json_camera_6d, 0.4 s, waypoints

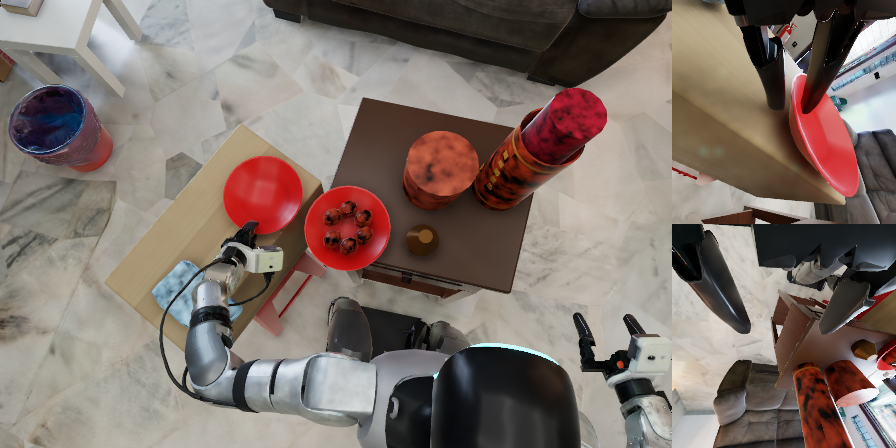R 443 160 707, 0 -75 66, -100 0 0, 78. L -177 16 892, 14 -49 86, 13 -86 -50, 21. Camera 1609, -1 -26 -96
{"right": {"position": [0.443, 0.160, 0.707], "rotation": [-0.003, 0.656, 0.755, -1.000, -0.005, 0.001], "gripper": 0.078}, "left": {"position": [-0.177, 0.016, 0.892], "rotation": [-0.982, -0.181, 0.057, 0.129, -0.855, -0.502], "gripper": 0.021}}

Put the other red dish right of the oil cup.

{"right": {"position": [0.443, 0.160, 0.707], "rotation": [-0.001, 0.657, 0.754, -1.000, 0.000, -0.001], "gripper": 0.078}, "left": {"position": [-0.174, 0.014, 0.900], "rotation": [-0.980, -0.192, 0.059, 0.137, -0.852, -0.506], "gripper": 0.022}}
